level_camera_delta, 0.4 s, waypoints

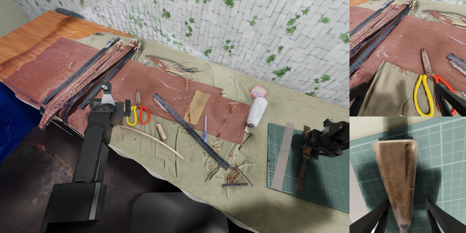R 575 645 213, 0 100 0, 86 0 -51, 53. L -251 530 378, -11 56 82, 99 13 4, 99. Base. Camera 665, 0 86 50, 100 0 0

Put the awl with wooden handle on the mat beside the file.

R497464492498503495501 B500500500
